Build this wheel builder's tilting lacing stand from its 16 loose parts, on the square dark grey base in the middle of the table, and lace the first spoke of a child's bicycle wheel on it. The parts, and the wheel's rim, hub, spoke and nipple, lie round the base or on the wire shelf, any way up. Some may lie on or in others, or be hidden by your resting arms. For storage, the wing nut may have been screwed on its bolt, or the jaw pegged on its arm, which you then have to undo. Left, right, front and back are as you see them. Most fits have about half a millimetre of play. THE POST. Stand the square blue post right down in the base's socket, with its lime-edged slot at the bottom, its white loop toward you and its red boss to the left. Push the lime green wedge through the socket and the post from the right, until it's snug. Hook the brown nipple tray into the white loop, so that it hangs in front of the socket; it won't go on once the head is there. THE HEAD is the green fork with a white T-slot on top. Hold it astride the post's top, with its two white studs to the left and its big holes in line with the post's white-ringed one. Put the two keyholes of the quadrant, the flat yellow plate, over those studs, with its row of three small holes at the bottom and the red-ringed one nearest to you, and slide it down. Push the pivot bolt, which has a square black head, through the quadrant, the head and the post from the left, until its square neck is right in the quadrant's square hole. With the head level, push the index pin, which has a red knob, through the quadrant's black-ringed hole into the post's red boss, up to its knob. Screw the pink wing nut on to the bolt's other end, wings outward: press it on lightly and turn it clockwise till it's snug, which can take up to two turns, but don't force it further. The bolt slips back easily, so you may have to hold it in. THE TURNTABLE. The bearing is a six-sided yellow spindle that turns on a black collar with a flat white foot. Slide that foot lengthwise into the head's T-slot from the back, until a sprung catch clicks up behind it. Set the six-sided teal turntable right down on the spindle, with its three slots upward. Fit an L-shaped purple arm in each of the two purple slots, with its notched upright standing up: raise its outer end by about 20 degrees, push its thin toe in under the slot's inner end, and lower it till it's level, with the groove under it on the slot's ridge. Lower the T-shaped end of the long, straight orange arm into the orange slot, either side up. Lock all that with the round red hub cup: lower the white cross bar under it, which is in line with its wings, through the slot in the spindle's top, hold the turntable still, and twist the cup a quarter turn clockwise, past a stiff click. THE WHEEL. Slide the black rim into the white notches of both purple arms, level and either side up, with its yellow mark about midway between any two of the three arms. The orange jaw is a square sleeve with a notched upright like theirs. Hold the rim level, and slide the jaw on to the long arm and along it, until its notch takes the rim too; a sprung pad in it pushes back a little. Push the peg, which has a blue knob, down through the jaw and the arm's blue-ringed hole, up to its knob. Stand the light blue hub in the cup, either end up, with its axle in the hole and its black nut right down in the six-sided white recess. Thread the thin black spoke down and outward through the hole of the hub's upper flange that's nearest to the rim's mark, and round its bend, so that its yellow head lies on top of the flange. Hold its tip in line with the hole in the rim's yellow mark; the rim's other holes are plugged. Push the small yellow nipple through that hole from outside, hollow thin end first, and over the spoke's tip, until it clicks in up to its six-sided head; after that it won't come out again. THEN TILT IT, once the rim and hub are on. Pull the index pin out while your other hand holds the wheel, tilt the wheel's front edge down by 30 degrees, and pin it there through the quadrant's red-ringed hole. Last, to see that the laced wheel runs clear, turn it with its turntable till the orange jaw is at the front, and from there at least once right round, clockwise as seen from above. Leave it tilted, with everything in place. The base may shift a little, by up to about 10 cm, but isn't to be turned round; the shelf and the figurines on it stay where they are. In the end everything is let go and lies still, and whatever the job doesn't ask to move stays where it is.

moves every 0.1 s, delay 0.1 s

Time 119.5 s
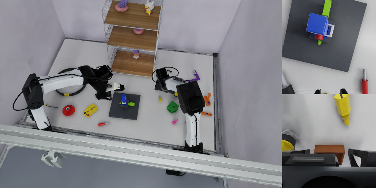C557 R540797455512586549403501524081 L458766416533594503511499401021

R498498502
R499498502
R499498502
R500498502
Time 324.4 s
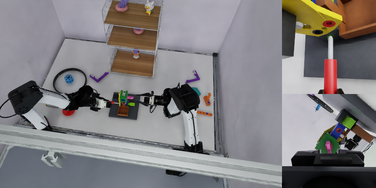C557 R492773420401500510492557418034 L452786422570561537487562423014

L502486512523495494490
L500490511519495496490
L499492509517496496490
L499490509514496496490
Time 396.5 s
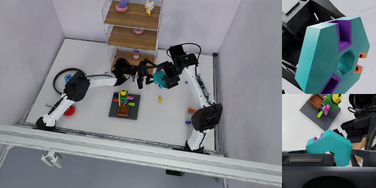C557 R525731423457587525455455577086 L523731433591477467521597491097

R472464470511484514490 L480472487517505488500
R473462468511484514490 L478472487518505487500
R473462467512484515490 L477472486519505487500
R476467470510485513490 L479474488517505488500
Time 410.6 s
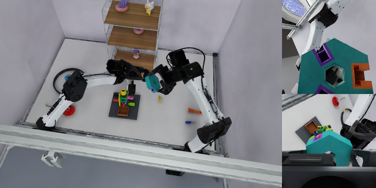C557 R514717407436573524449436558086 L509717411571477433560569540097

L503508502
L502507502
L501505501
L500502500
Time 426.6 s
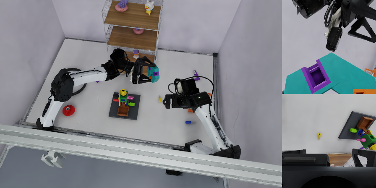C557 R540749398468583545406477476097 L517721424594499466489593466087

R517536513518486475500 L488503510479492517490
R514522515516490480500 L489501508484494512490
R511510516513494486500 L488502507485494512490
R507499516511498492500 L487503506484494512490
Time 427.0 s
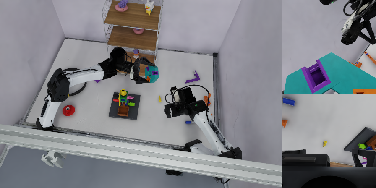C557 R543759396474585546407491465097 L515724426596508473479585451087

R506498515510499494500 L484505505482493514490
R506499514508499494500 L482504504481492515490
R507500514508499494500 L480504504481491516490
R507499514508499494500 L478505503481491516490
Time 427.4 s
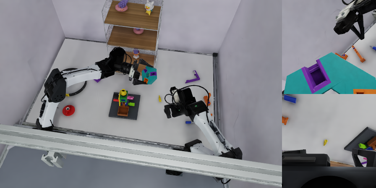C557 R543759396475584548407493464097 L512729427596521480471570435087

R507498514508499494500 L477508501481491516490
R506499514508499494500 L475510500480490516490
R506499513507499494500 L474512499480490517490
R504498510506500496500 L473511498480490517490
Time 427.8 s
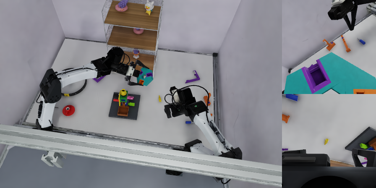C557 R543759398477583550407497463097 L506734427592536485467551421087

R503497507504500497500 L471510497481490516490
R501498504 L470510495482489516490
L468510494482489516490
L467509493482489516490
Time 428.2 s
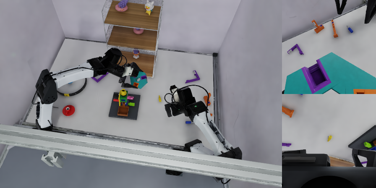C557 R544758400479582554407501462097 L499739426586549488469534411087

L465510491482488517490
L464512491482488517490
L472508492486491512490
L476508493488492510490
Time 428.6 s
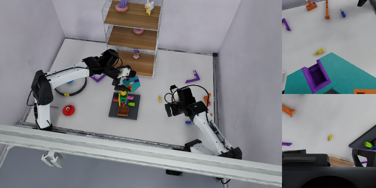C557 R544758400479582554407501463097 L489743424577563490475516404087

L480508494490493508490
L481507494490493507490
L484504495491494505490
L489500496493496502490
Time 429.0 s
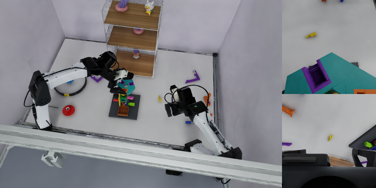C557 R544758400479582554407501463097 L481748422569572491482504402087

L493498497495497500490
L496499498496499498490
L497500498496499497490
L499500499496500497490
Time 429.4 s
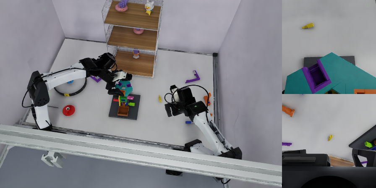C557 R544758400479582554407501463097 L479751421566574491485501401087

L500499500497499496490
L503495501498500495490
L503494501498500495490
L506490502499500494490
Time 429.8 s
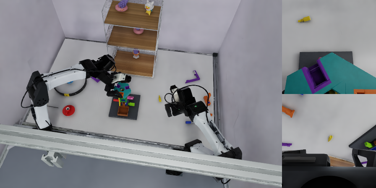C557 R544758400479582554407501463097 L477754420564576490485499401087

L506489502499500494490
L506489502499500494490
L506489502499501494490
L506490501499501494490
L505491500499501494490
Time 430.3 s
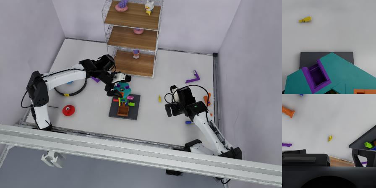C557 R544758400480582554407501463097 L477753421565575490487499401087

L505492498498502495490
L503495496498502497490
L502498497
hold
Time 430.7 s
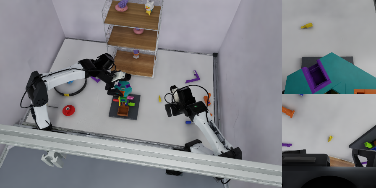C557 R544758400480582554407501463097 L478751421568572489486499401087

hold
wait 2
L500503502501499500490
L500505504
L500507505
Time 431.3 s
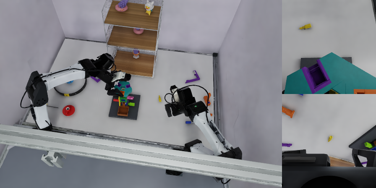C557 R544758400480582554407501463097 L479751420569572488485498401087

L499510505501498501490
L498511504
L498510502
L498508502
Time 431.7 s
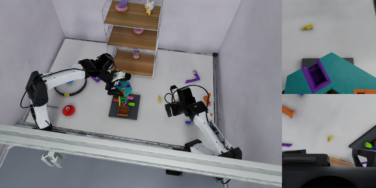C557 R544758400480582554407501463097 L479751421569571489486499401087

L499507503
L498507502
L498507502
L498507502
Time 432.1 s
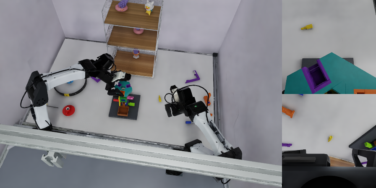C557 R544758400480582554407501463097 L479752421569571489486498401087

L499504503
L500502503
L500502502
L500501502
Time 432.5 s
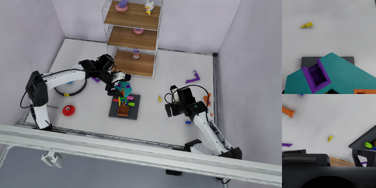C557 R544758400480582554407501463097 L478753421569572490486499401087

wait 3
L500502500
L501503500
L501504500
L501505500
L500507500
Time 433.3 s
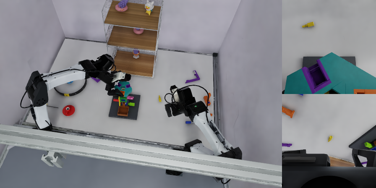C557 R544758400480582554407501463097 L479753422569572491487500401087

L500508500
L500509500
L500509500
L500508501
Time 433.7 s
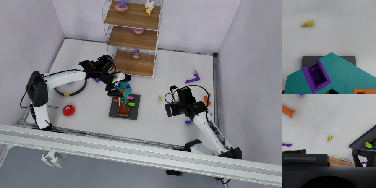C557 R544758400480582554407501463097 L478754422569572490487499401087

L500506500
L500504500
L500504500
L500504500
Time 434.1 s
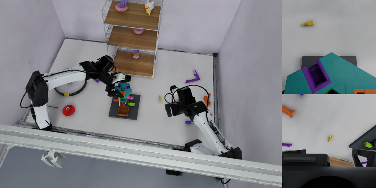C557 R544758400480582554407501463097 L478755422569572491487500401087

L500504500
L500503500
L500503500
L500503500
L500503500
L500503500
L500502500
L500502500
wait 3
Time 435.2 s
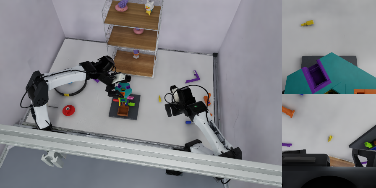C557 R544758400480582554407501463097 L478756422569572490487499401087

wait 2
L500503500
L501506501
L501507501500500499490
L501509501
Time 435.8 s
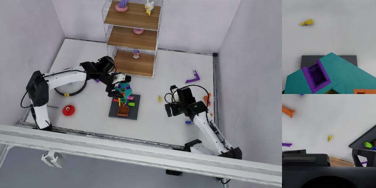C557 R544758400480582554407501463097 L478757422568572490487499401087

L500509500
L500508500
L500506500
L499504500
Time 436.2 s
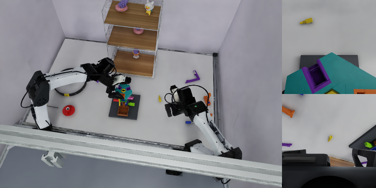C557 R544758400480582554407501463097 L479759422569571490486499401087

L499504500
L498504500
L498505499
L498505499
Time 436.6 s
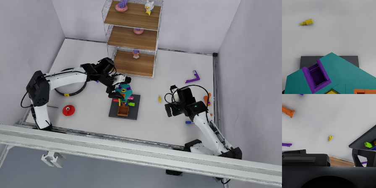C557 R544758400480582554407501463097 L479759422570571490486499401087

L498505499
L498505499
L498505499
R502495511497507503460 L498503499
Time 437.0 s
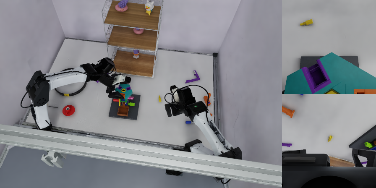C557 R544758400480582554407501463097 L479759422570571490486499401087

R504489522494514506460 L498502499500500503490
R505486531491520508460 L498501499
R509490534488525509476 L498501499
R511496532486526510482 L498501499
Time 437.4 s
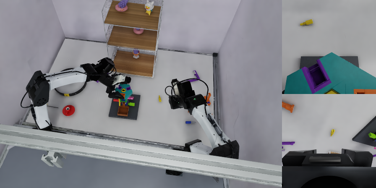C557 R544754408482583553404496473047 L479759422570571490486499401087

R513498530486527511493 L498501499
R514498531488527511500
R515501531488526510500
R516505532488526509500
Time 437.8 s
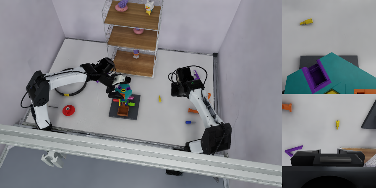C557 R547751422487587547401484501035 L479759422569571490487499401087

R518507533488526509500
R520510533488526509500
R521512532488526509500
R523515531488526509500
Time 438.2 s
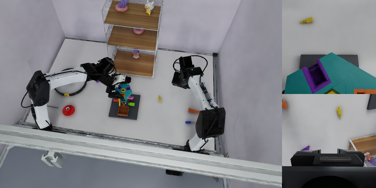C557 R551752434490590543405478523035 L478759422569572490487499401087

R524518530488526509500
R525521528488526508500
R526523527488526508500
R520518515490519506500
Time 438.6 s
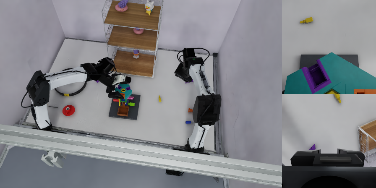C557 R558756448493593537417474549035 L478759422568572490487499401087

R521520514490519506500
R523521513490520506500
R520518512492517505500
R524525512491519506500
